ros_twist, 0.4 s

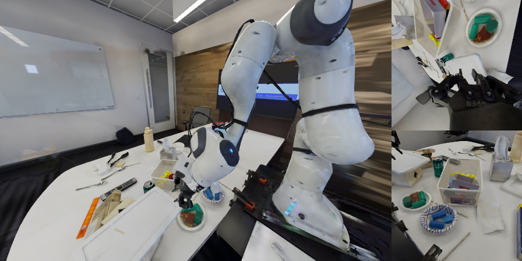R 376 329 220, 56 9 -82, -79 36 -50, 35. Camera 81 547 649, 63 -70 -34, -74 -68 3

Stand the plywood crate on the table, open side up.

twist: {linear: {x: 0.081, y: -0.074, z: -0.022}, angular: {x: 0.09, y: 0.62, z: -0.31}}
gripper: {position: 0.036}
